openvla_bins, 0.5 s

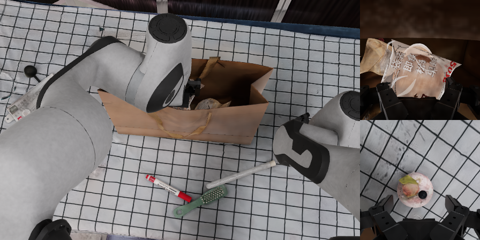R 352 72 1060, 1 31 95, 42 86 -28, 85. L -18 -64 981, 1 30 95, -100 -8 4, 70. Camera 1095, 0 -29 -96

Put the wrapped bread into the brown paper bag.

128 131 136 128 128 128 255 128 132 140 128 128 128 210
